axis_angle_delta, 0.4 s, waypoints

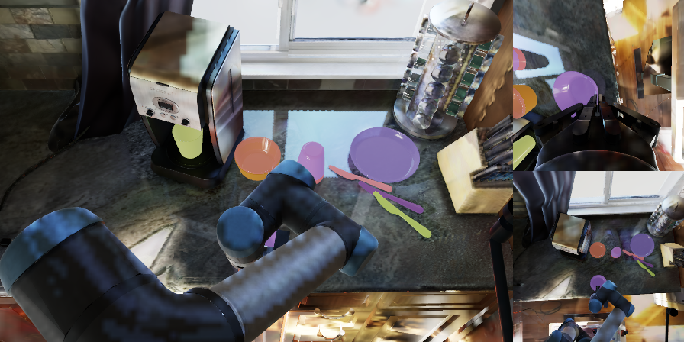R 338 -79 66, 25 -4 -97, -95 17 -25, 3. Camera -85 -101 997, 58 1 -81, 2 -100 0

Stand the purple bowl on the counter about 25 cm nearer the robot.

position: 0.0 0.1 -0.1; rotation: -0.69 0.71 0.11 0.3; gripper: 4.3
